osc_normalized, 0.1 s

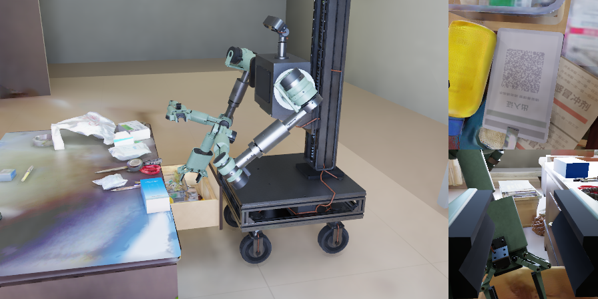R 473 -221 614, 0 100 0, 100 0 -1, 30. L 471 -33 366, 30 -40 -87, -95 -13 -28, 73. Base. Head 0 52. Camera 735 1927 1241, -20 -92 -34, -98 22 0

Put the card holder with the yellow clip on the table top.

[0.000, 0.000, 0.000, 0.000, 0.000, 0.000, 0.15, 0.016, -0.029, -0.127, 0.043, -0.021, -0.054, -0.36, 0.000, 0.000, 0.000, 0.000, 0.000]
